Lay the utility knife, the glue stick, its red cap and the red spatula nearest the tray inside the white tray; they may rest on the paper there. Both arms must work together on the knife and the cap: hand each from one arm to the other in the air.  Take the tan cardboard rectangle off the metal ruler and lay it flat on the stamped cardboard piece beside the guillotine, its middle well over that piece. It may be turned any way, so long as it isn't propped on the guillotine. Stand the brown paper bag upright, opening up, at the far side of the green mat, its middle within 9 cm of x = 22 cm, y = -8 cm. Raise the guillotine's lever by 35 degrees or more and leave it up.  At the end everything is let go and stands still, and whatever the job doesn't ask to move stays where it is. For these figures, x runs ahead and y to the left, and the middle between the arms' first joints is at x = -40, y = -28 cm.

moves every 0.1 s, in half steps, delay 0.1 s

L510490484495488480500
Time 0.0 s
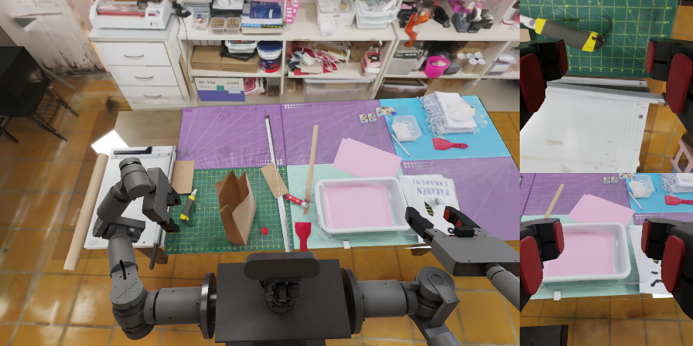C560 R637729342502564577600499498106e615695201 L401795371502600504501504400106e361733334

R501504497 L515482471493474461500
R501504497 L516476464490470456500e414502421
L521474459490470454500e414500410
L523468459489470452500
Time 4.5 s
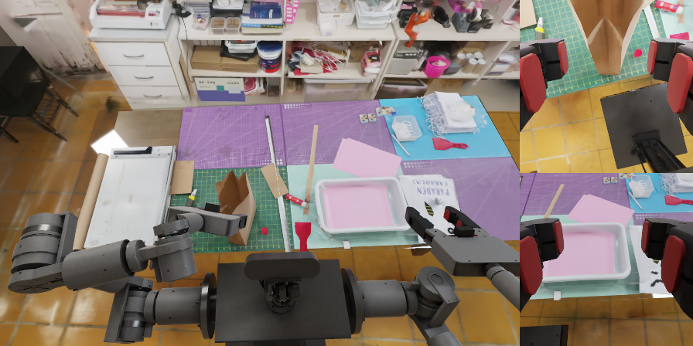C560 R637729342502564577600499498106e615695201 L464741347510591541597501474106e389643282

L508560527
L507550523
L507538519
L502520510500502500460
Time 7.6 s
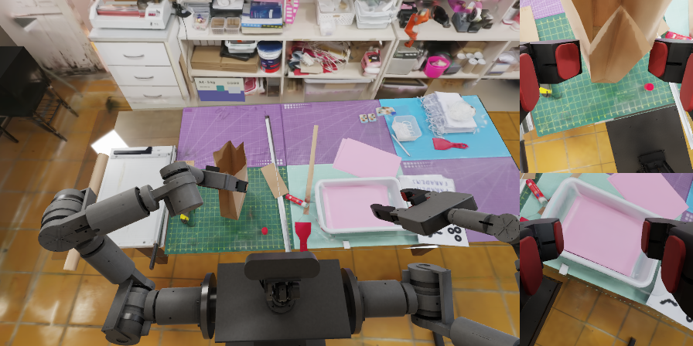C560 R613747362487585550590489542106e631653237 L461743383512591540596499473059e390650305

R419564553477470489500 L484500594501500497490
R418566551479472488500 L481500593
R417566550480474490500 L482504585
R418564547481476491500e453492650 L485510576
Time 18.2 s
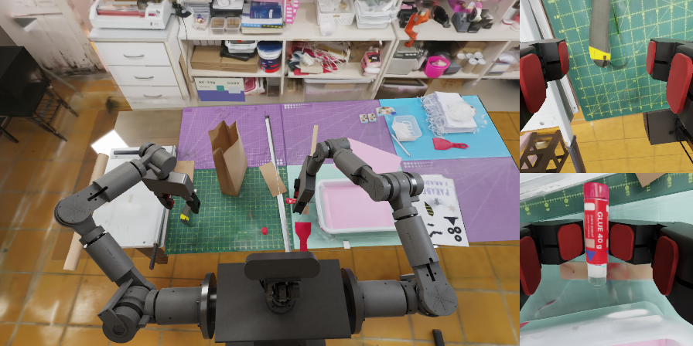C560 R539828400488599502517500599003e585688346 L406802384500600500597500477106e373675328

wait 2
R500488500
R500474500
R500456500
R500444500
R500432500
R499420503
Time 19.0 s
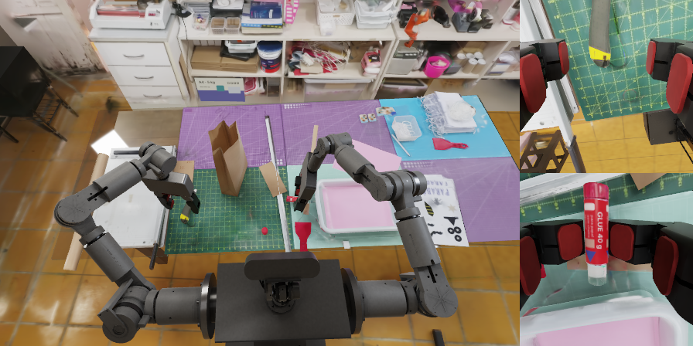C560 R540817400489599501516500599003e585683344 L406802384500600500597500477106e373675328

R499414503
R500412500
R500450500
R500488500
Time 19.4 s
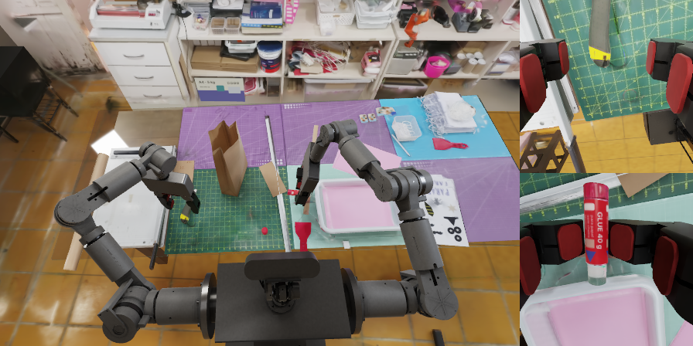C560 R539801401489599502516500599003e585678341 L406802384500600500597500477106e373675328

hold
hold
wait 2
R556498496500498500497
R609496493500494500497
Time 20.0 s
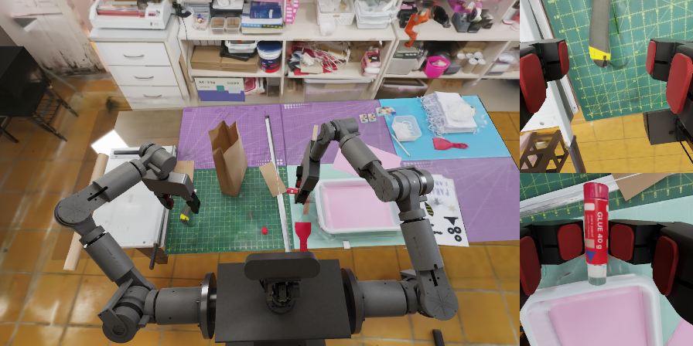C560 R542802399488599501516501599003e590675340 L406802384500600500597500477106e373675328

R633492497502494499497
R629492497500494500497
R630494495500494500497
R632496494500494500497
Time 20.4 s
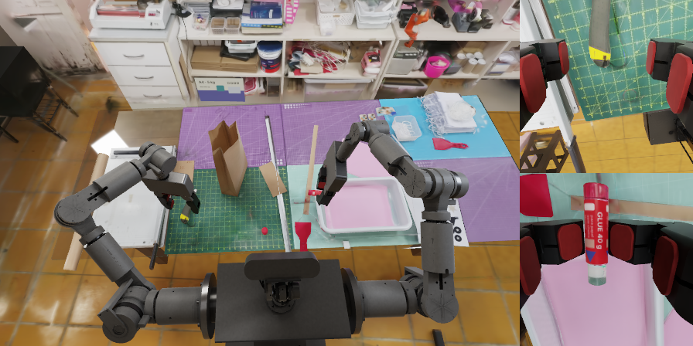C560 R567801398489599500511501599003e604668338 L406802384500600500597500477106e373675328

R630494495500494500497
R627494494500494500497
R629496493500494500497
R629496493500494500497
